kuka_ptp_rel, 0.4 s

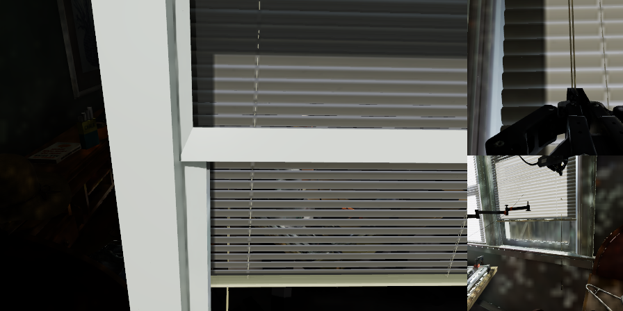R joints 43 -14 -7 -121 56 155 -68, 515 405 607, 43 76 -48, -87 49 0, 5. Camera 817 939 841, -47 -81 -36, -86 50 0

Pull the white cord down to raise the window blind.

PTP_REL {A1 2.33, A2 1.99, A3 -1.44, A4 -2.90, A5 10.38, A6 2.91, A7 -10.84}
GRIP(0.4)
